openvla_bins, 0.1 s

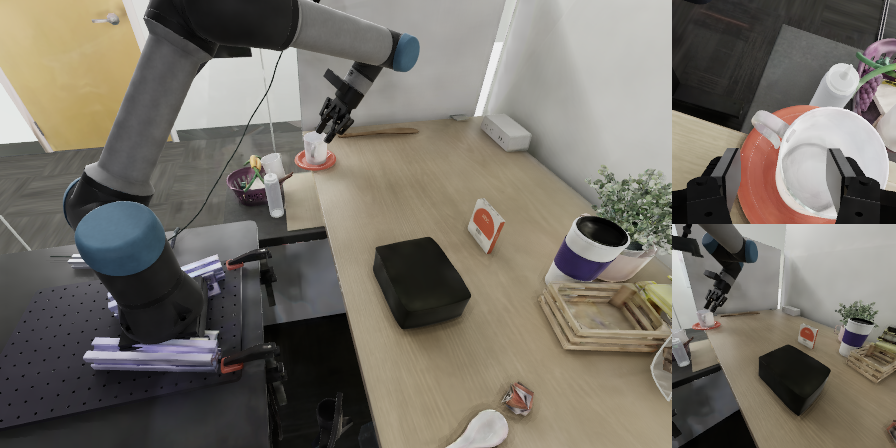R -34 -275 1008, -56 73 40, -46 -67 58, 48. Camera 577, 0 -75 -67

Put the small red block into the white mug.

128 128 128 128 128 128 145
